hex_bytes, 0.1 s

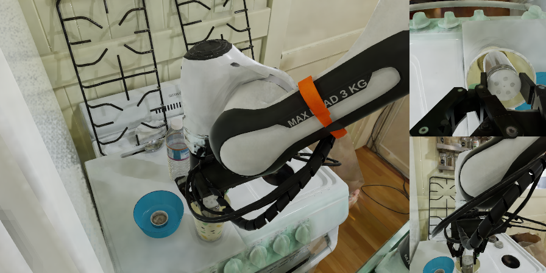R 10 547 403, 2 100 -3, -92 1 -40, 42. Camera 681, 0 67 74, 100 0 0

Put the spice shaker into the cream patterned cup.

7FA800829800800800F98
